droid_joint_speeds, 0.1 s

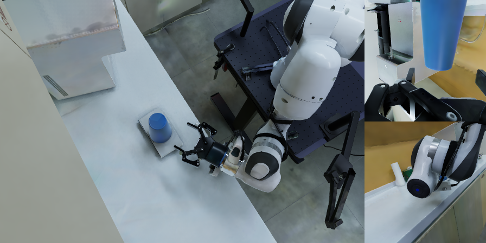R joints 15 21 18 -129 -93 84 149, 563 35 149, 51 -86 0, 86 51 0, 88. Camera 674 239 1082, -14 -25 -96, -86 50 0

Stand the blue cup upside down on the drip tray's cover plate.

done
